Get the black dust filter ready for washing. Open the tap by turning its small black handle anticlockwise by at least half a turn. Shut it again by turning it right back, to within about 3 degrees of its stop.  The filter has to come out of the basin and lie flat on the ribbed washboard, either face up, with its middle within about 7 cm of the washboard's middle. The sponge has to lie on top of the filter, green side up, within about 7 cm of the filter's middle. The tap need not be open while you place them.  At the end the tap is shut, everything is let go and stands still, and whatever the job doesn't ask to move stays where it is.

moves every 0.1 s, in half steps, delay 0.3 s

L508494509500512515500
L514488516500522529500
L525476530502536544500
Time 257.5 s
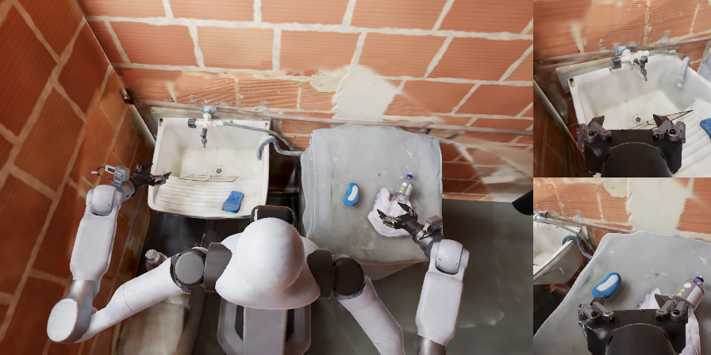C562 R619768360474556578595501532090e606740219 L397768401534560573590502457090e372728256

L527474535501544554500e470448577
L532470540501546556500e473452588
L531472538501546556500
L531470538501546556500
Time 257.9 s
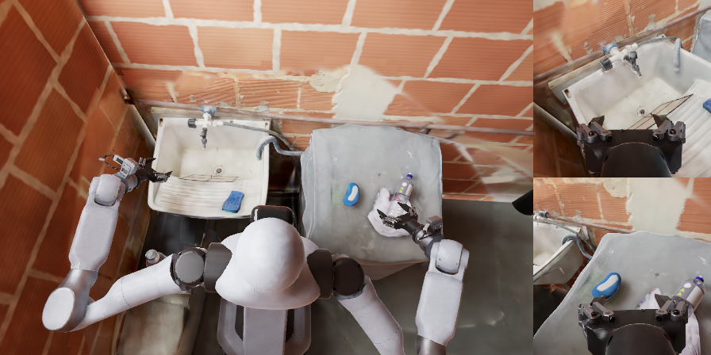C562 R619768360474556578595501532090e606740219 L400765405531568566577522441090e368723265

L532470540502546557500
L535472539504548553500
L535478537500550550500
L531482536501552548500
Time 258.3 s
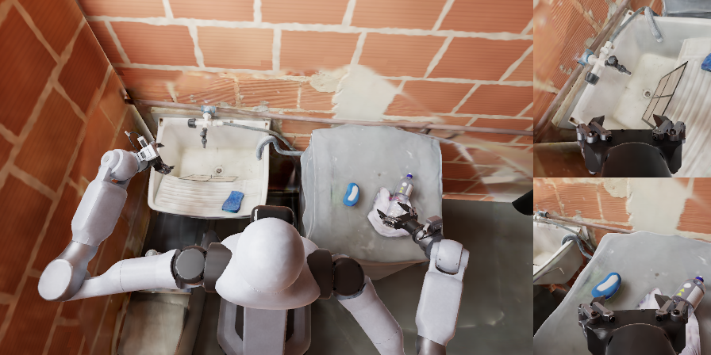C562 R619768360474556578595501532090e606740219 L405761412520579557538547421090e364717284

L534482535501554546500
L530484532500554544500
L532486534499556541500
L528492533499558539491
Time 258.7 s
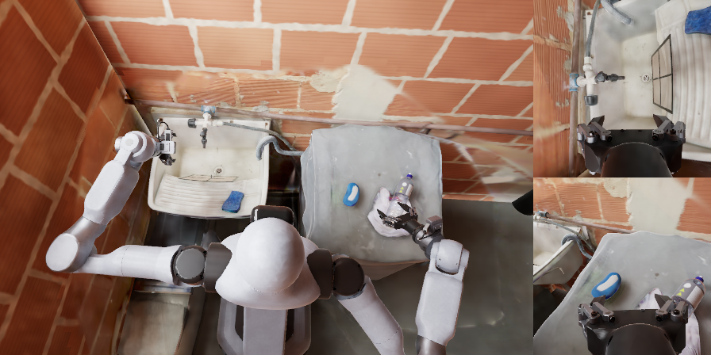C562 R619768360474556578595501532090e606740219 L411757419510585552488553416090e364716302

L529494531498560537491
L527500529496560536487
L529500529496560534492
L528502527493562533490
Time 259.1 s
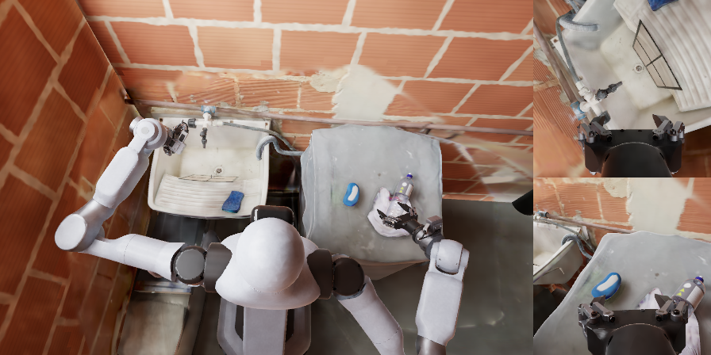C562 R619768360474556578595501532090e606740219 L417755425505587548440541432086e367715316

L528504527491564533493e523466550
L527506529491564531490e524430540
L508502523496552534493
L504502516494536519495
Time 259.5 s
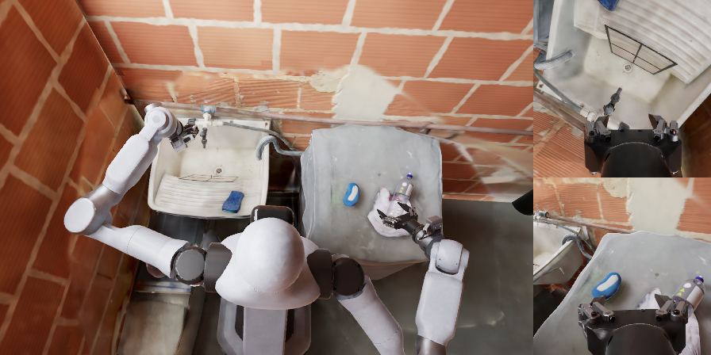C562 R619768360474556578595501532090e606740219 L423756430503590543408519466073e371711326

L494502513492548527493e724120479
L466498517490564541494e787136493
L426486518489576553490e784200498
L403470518489584561493e751278501
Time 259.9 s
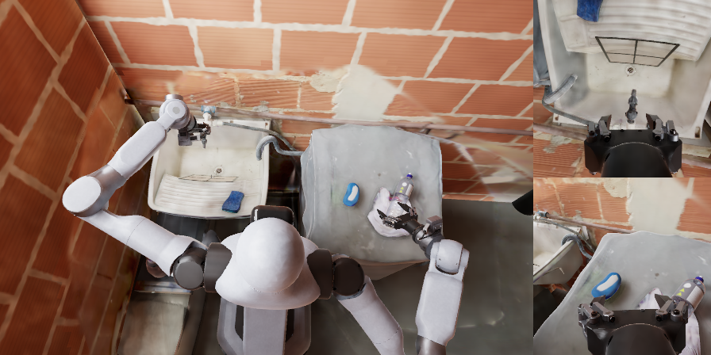C562 R619768360474556578595501532090e606740219 L438759436508592539400509499064e380690333

L400460509488576557493e715340499
L417460499485566552500e680388504
L432468491487544538500e625432500
L456476494492518521500e563468497
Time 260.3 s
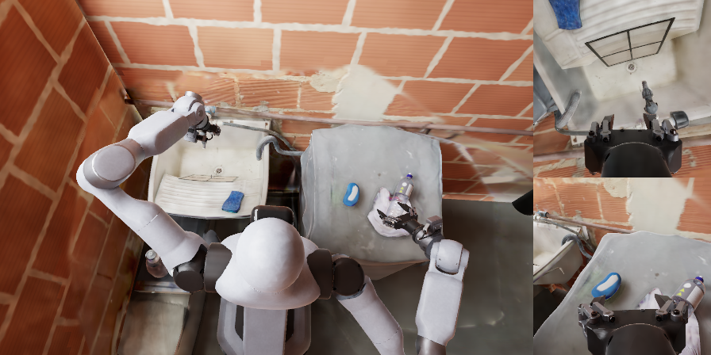C562 R619768360474556578595501532090e606740219 L444763441506593536405494532054e403659338

L479492500498502506500
hold
hold
hold
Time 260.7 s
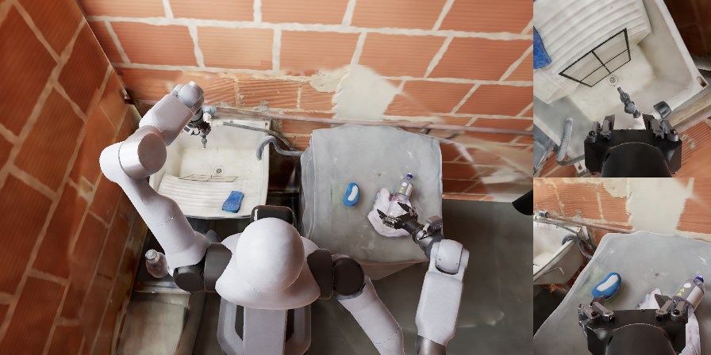C562 R619768360474556578595501532090e606740219 L435758441496595530418480554052e423647338

L499516504
L495532509
L494552513500500500490e537508531
L493560517500500500490e545512538
L488550511499500504491
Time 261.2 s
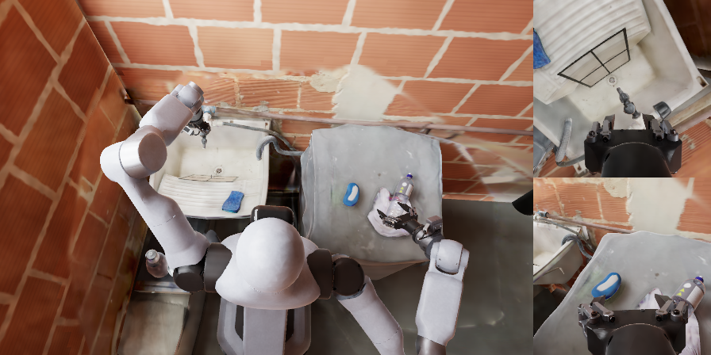C562 R619768360474556578595501532090e606740219 L434760441496595530419480555052e424648339

L490536507498498501495
L496514505500500500460
L501504504500500500460e513500504
L501500502500500500471e514496502
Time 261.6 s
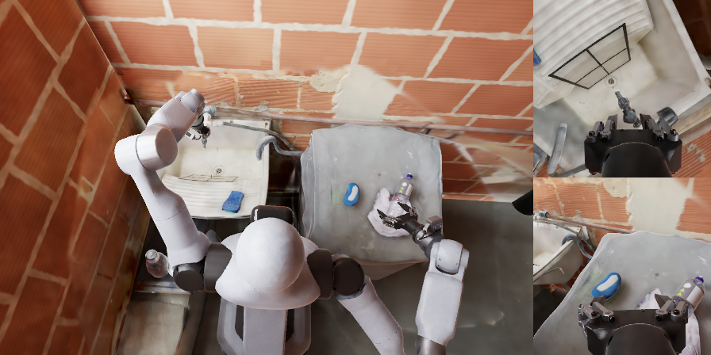C562 R619768360474556578595501532090e606740219 L433770444496595530419480554042e428650345

L500500500500500500474
L500500500500500500474
L502498501500500500474
hold
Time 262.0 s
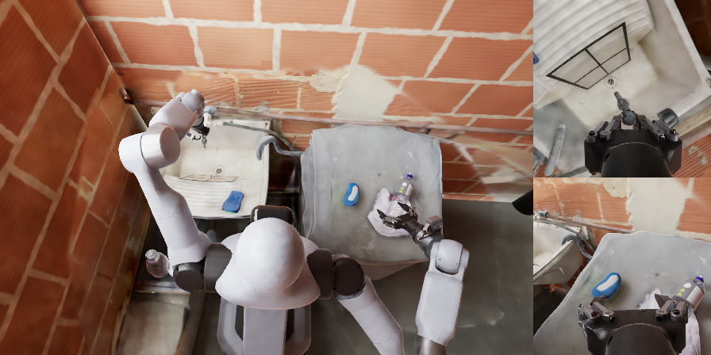C562 R619768360474556578595501532090e606740219 L433771444496595530419480554026e430651346

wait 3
L500500500502478494490
L500500500502454486490
L500500500505424476490
L500500500504404470490e525492501
L498500499503392468490e529492502
L496500499504384466490
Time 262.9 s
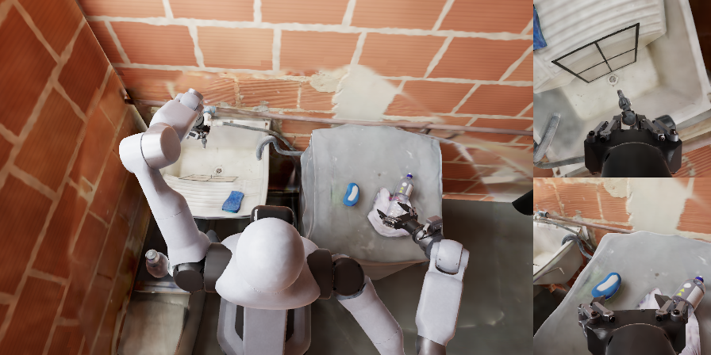C562 R619768360474556578595501532090e606740219 L433772444496595530407486533026e430650346

L496500499505376462490
L497500497505370460490e474504495
L495500496503364459490e448510493
L497500495504368457490e443512494
